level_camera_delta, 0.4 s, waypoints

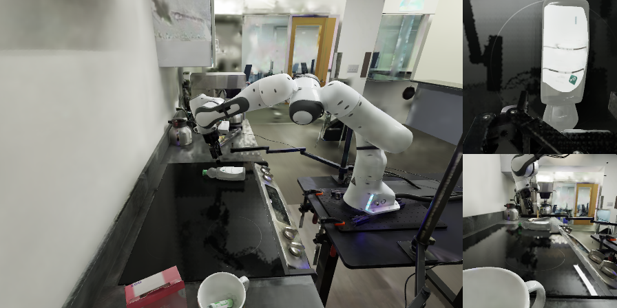R -61 541 1091, 30 95 1, -4 3 -100, 89. Camera 649, 0 42 91, 100 0 0

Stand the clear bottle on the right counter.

R517580496497503501499
